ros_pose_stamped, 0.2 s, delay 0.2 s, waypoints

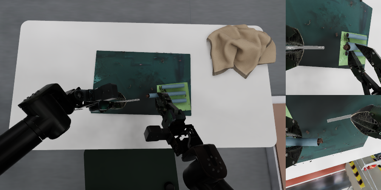R 428 -153 85, 78 21 -59, 63 -29 72, 17. L 424 -4 63, 2 -61 -79, -100 -6 1, 6. Camera 308 -34 850, 17 -7 -98, -10 -99 5
right_pose: {position: {x: 0.4282, y: -0.1533, z: 0.0850}, orientation: {x: 0.691, y: 0.566, z: 0.411, w: 0.185}}
right_gripper: {position: 0.0174}
left_pose: {position: {x: 0.4236, y: -0.0044, z: 0.0635}, orientation: {x: 0.690, y: -0.649, z: 0.229, w: 0.226}}
left_gripper: {position: 0.0062}

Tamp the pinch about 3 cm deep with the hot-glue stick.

right_pose: {position: {x: 0.4280, y: -0.1529, z: 0.0849}, orientation: {x: 0.691, y: 0.565, z: 0.411, w: 0.186}}
right_gripper: {position: 0.0107}
left_pose: {position: {x: 0.4261, y: -0.0187, z: 0.1435}, orientation: {x: 0.713, y: -0.675, z: 0.139, w: 0.132}}
left_gripper: {position: 0.0000}
